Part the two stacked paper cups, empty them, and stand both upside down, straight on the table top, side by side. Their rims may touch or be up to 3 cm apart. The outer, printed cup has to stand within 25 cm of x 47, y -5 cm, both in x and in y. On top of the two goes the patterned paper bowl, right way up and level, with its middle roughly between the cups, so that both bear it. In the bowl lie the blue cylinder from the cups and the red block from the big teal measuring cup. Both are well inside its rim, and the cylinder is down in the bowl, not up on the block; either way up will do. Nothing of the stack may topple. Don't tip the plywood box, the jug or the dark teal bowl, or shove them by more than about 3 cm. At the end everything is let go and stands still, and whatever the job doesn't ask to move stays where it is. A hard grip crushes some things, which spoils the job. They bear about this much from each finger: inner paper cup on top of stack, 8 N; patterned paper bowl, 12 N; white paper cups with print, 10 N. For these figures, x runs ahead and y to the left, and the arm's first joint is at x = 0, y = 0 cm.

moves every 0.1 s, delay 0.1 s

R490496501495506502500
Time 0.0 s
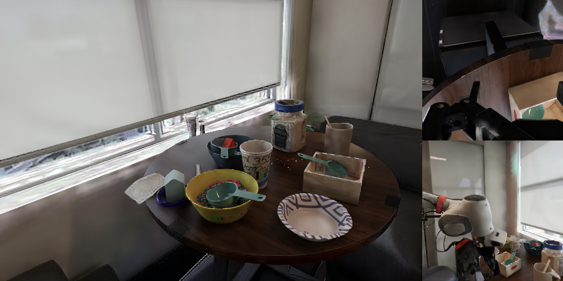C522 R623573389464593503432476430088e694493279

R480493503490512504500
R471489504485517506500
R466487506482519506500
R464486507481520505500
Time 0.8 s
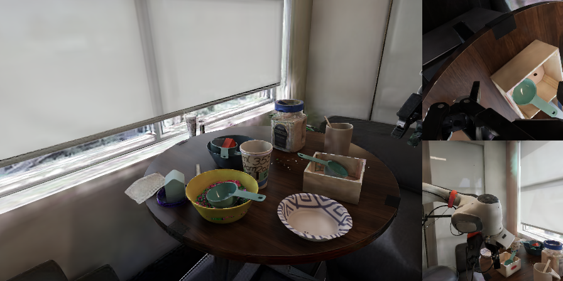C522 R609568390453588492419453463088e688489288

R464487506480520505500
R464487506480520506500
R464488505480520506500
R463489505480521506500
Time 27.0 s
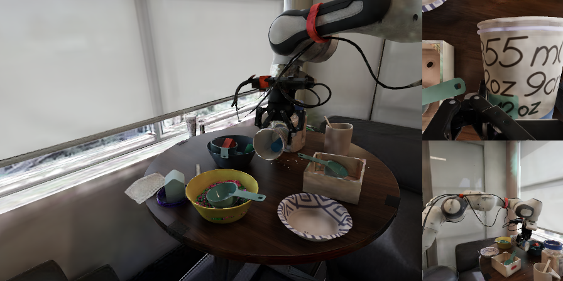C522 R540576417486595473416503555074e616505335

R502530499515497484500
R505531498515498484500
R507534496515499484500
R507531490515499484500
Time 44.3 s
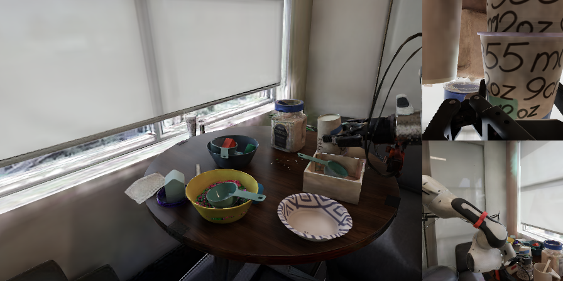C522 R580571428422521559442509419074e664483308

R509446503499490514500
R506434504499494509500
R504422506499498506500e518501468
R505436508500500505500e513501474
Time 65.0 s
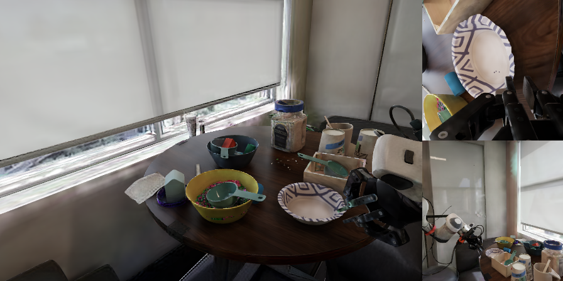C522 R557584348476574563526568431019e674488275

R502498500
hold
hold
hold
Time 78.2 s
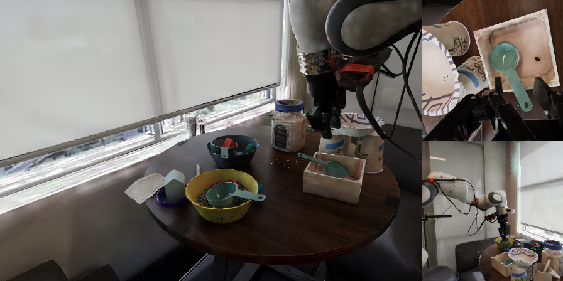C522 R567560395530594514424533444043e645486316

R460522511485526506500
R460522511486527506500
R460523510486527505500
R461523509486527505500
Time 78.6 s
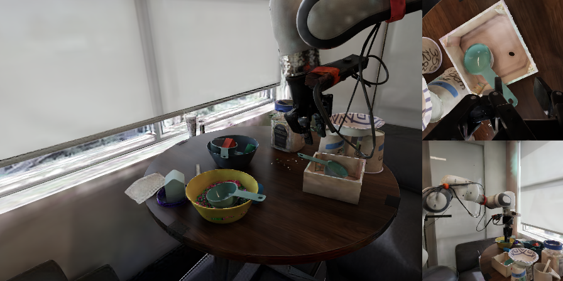C522 R559564395525597497412521457043e639490328

R462523509486526504500
R462524509486526504500
R463524510486526504500
R464525510486527504500
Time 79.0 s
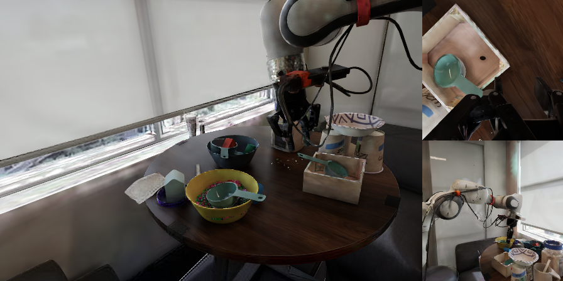C522 R549568395515597480403511477043e635496338

R465526511486527503500
R466526511486527503500
R466527512486527503500
R467527512487525504500
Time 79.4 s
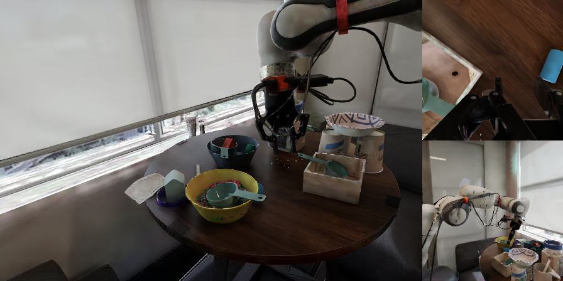C522 R538573394502592462400503502043e632502346

R470526513489523503500e487521518
R474525513491520502500e488518515
R481521513494515500500
R483519512496513499500
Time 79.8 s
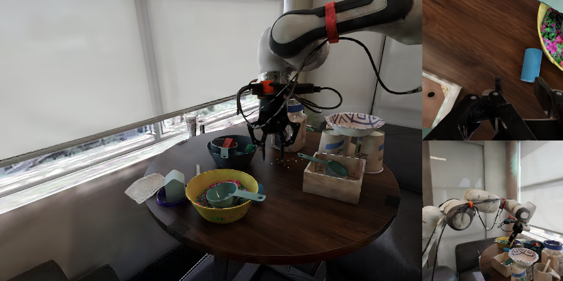C522 R532577394490587453402499520043e630506350

R484519511497512499500
R484519510497512499500
R485520510497511499500
R487522510496511499500
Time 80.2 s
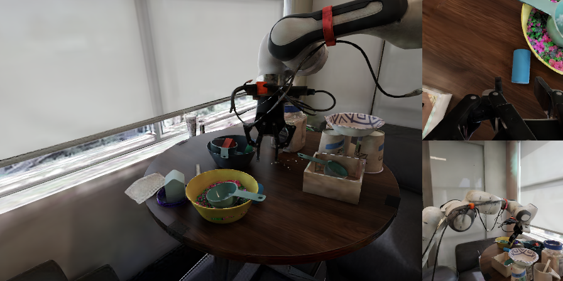C522 R529577395485586451403498526043e630507351

R488522510496511499500
R490522510497510498500
R493521510498508498500
R496519510499506497500
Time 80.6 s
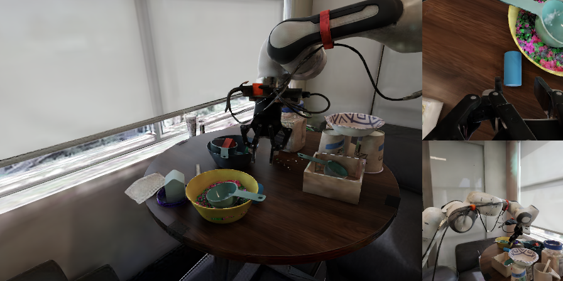C522 R526578395481584449405498532043e630508352

R498518509500505497500
R498517509500505497500
R498517509500505497500
R498517509500505497500
R498516507500504498500
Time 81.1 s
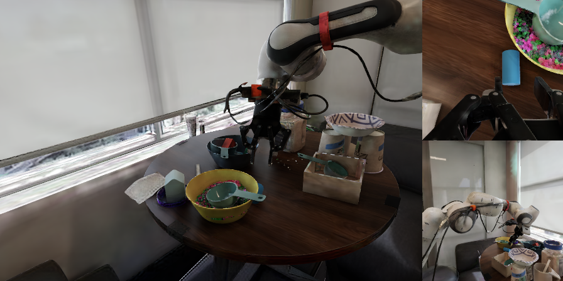C522 R525579396480584449406498534043e629508352

R498512505
R498507502
hold
R500497500
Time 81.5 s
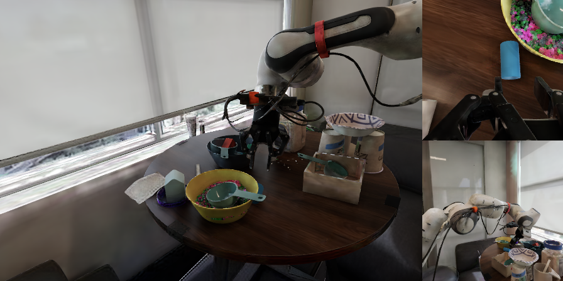C522 R525584397480584449407500537043e628510353

R500496500
R501496500
R501497500
R501497500
R502498499
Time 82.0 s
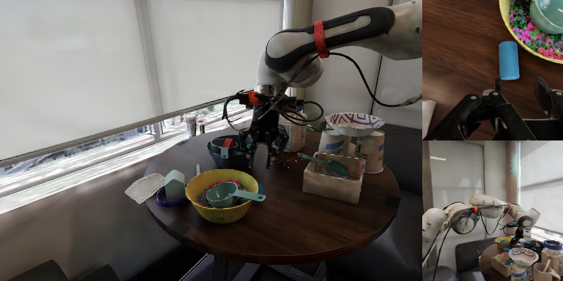C522 R524583397479584450407500537043e628510353

R502498499
R502499499
R502499499
R502500499
R502500499
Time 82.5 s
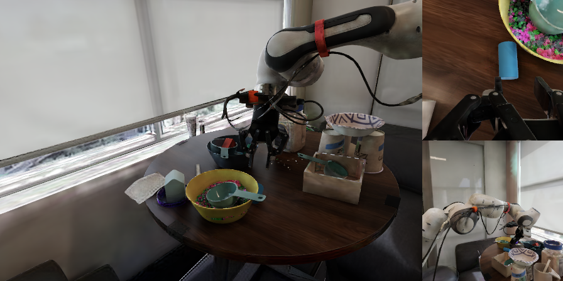C522 R524583397479584450407499537043e628510353

R502500499
R502501499
R500511492
R499521485499501499500
R496529481
R494532479
R493531480
R494528481
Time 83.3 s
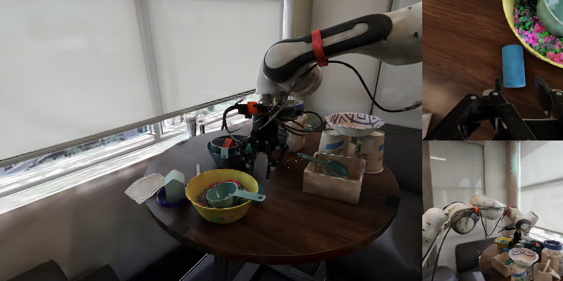C522 R523590393480583448407501538043e628509352

R496518487
R498510492
R499503496502500502477
R499499498502500502477
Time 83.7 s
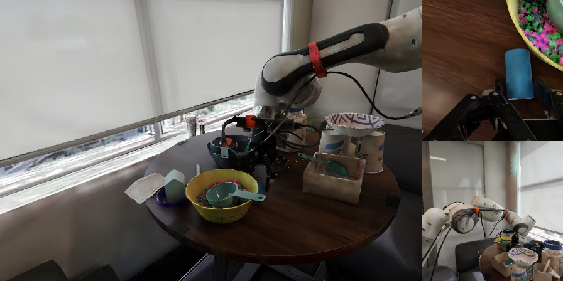C522 R522596389481583448408502538042e627509352

R499499498502500502479
R500500498501500501489
R500500498501500501491
R500501499500499501491
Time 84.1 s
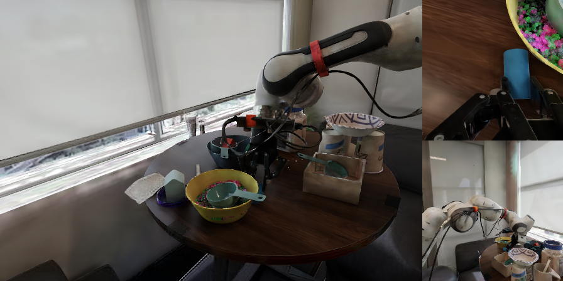C522 R522596389480584450408501539029e628508351

R499500500500499501491
R499500500
hold
hold
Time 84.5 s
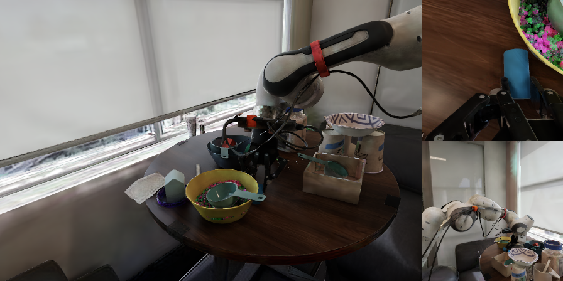C522 R522596389480584450408500538029e628508351

hold
R502494504
R506487507
R513473514
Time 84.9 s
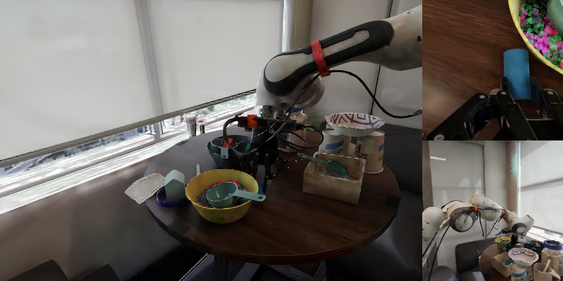C522 R523595389479584450408500538029e629507350

R520460519
R525449522
R527444523
R519458516
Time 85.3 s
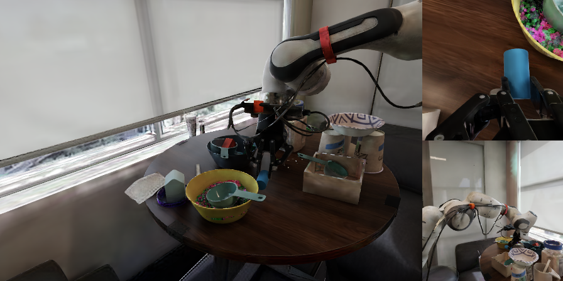C522 R528586395478584451408499539029e631505350

R511475508
R503490502
R500498499498499499490
R500499499498499499490
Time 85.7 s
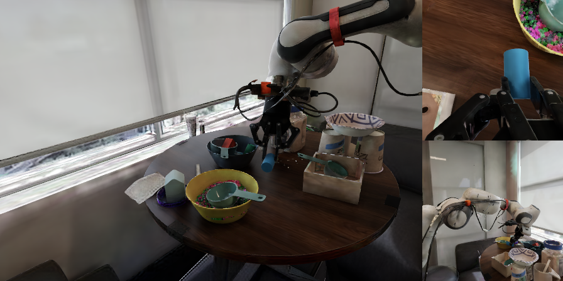C522 R532578398478585452408498539029e634504349

hold
hold
R498499501
R497500502
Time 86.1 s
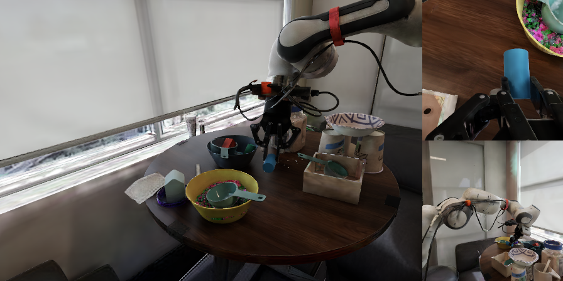C522 R532578397479584450408499538029e634504349

R497501503
R498502503
R500501502
hold
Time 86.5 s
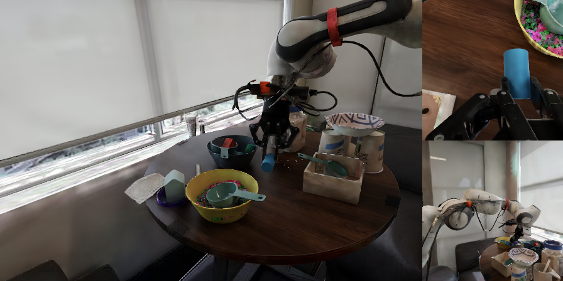C522 R531578397479584450408499538029e633505350

hold
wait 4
R518484506500500498490
R536468512501500497490
R551454518502500496490
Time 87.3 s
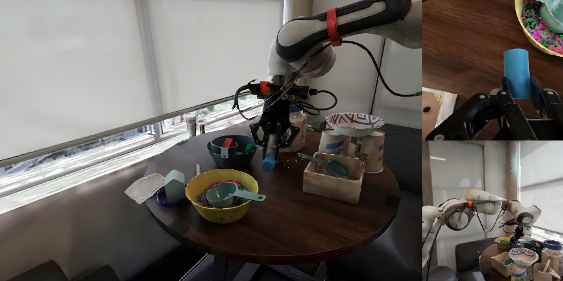C522 R534576399480584449407501538029e634504350

R561445522503500496490
R565443522504499496490
R566445521504499495490
R560458519504498495490
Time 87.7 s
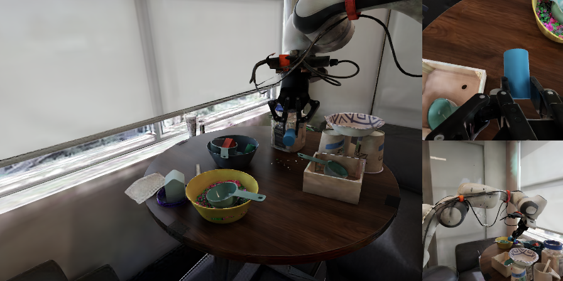C522 R549561404482584450408504539029e638501348

R553470518504498496490
R548479517504498496490
R537488514503498497490
R538492514503498497490
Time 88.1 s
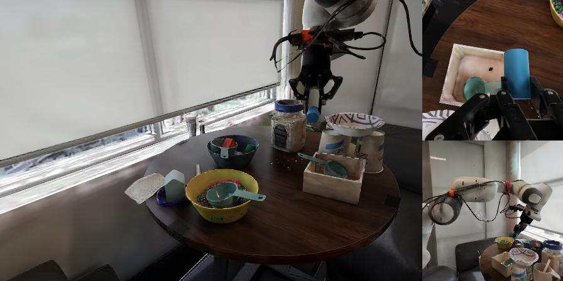C522 R564550409485586451408506540029e642499347

R542495515503498497490
R548495517503497496490
R541496514503498497490
R542498515503498497490
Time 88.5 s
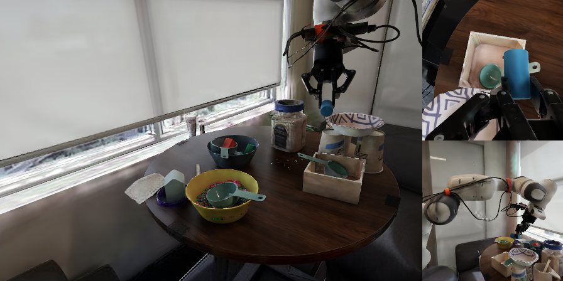C522 R574547413487587452408508539029e645498347

R544501515503498497490
R549503516503498496490
R542503513503498497490
R543504513503498497490
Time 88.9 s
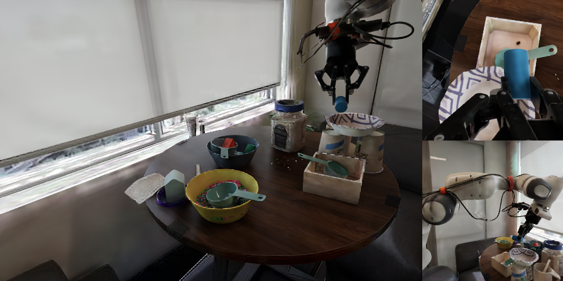C522 R585547418489588453409510539029e647498347

R545504513503497497490
R550505514503497496490
R543505511502497497490
R529514506502498498490
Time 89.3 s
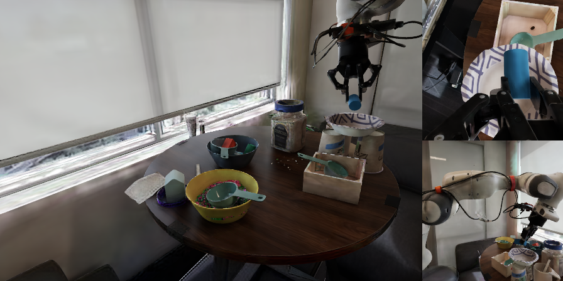C522 R599548423491588454409511539029e650498348

R517523501502498498490
R509532498502498498490
R506536497503498498490
R507531497503498498490
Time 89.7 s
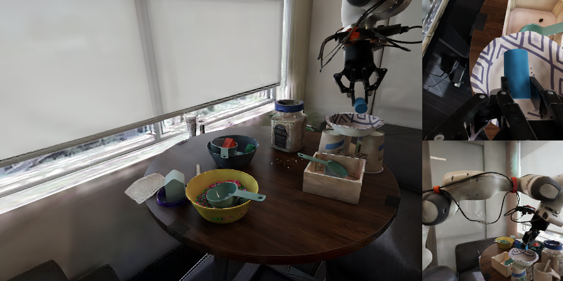C522 R601552424491588453409512539029e651498348

R508521497503498498490
R509512498504498499490
R508507499504498499490
R508505499504498499490
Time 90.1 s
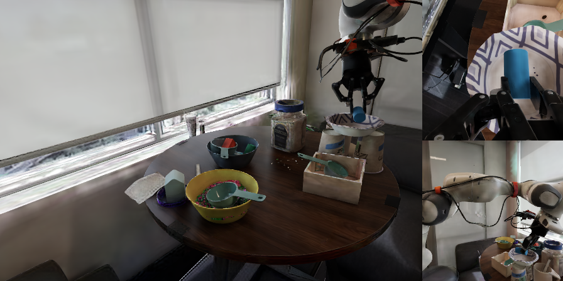C522 R601557423492587452409513539029e651497348

R508510499504498499490e499492487
R508516499504498499490e499492487
R507520498503498499490
R503520497
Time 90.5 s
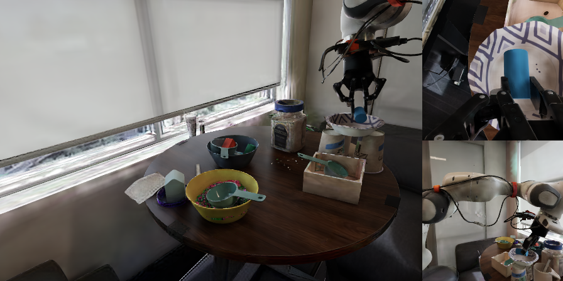C522 R602558424492588454408512538029e651497346

R502519496
R502518497
R502517497
R502516497
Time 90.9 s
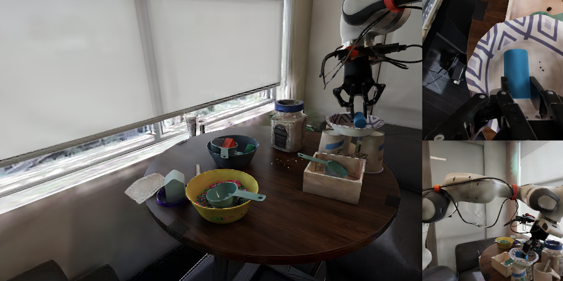C522 R602562424493589454408512538029e651496346

R502514496
R502511496
R502508496
R502506497502499499514
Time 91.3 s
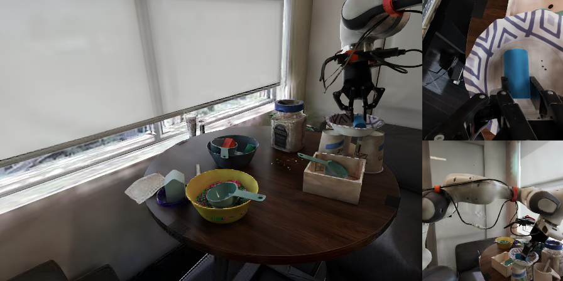C522 R602564424493588454408512538029e651496345

R502506497502499499508
R502505497501499499508
R502504498
R501503499
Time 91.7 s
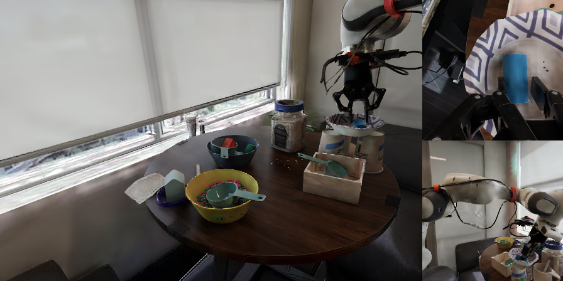C522 R603565423493589455408512538036e651495344

hold
hold
hold
hold
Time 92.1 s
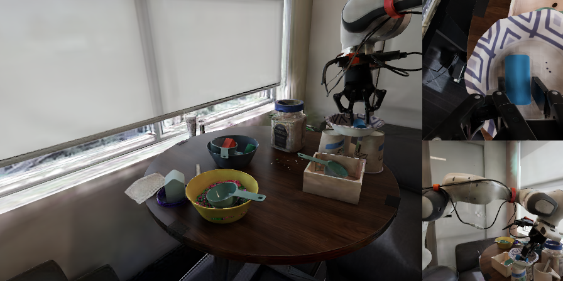C522 R603566423494589455408512538036e651495344

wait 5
R500487504
R501475507
R501454507
R501437505
R486446507502502500500
R470461510506504499500
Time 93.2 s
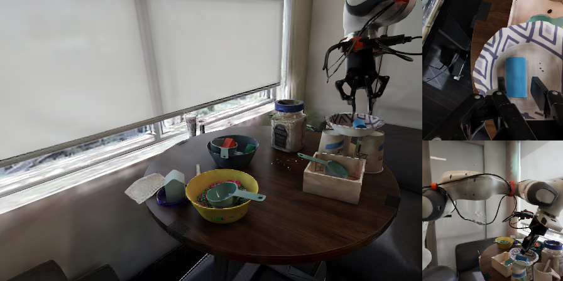C522 R603551424493591458408510537036e650495344

R465480509505505499500
R458497508506505498500
R455509512507506498500
R452515514509507499500
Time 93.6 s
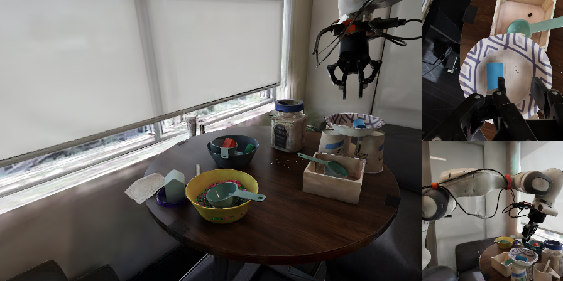C522 R594546425493593465408507539036e648495343

R462514511507506499500
R463515509507506499500
R462516509508507499500
R456517509509508499500
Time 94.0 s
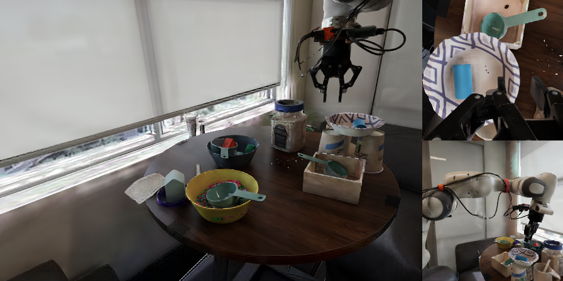C522 R581549429492597476410503543036e645495343

R464515506507507499500
R463515505507506499500
R461516507508507499500
R457518508509507499500
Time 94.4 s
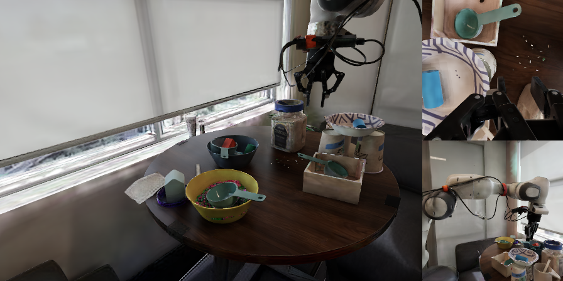C522 R571552431491598485411499546036e642496342

R464516506506507499500
R462517506507507500500
R460517508508507500500
R456518509509508500500
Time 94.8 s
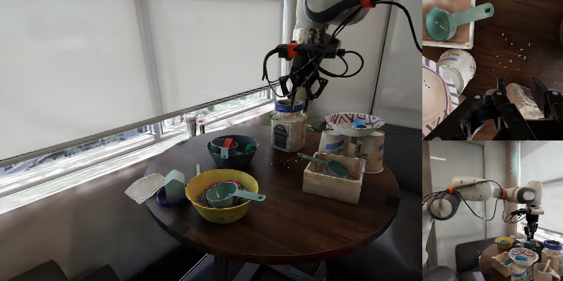C522 R558555433491600497413494550036e638497341

R464516506506507500500
R462517506507507500500
R460517509508507500500
R455517511509508500500
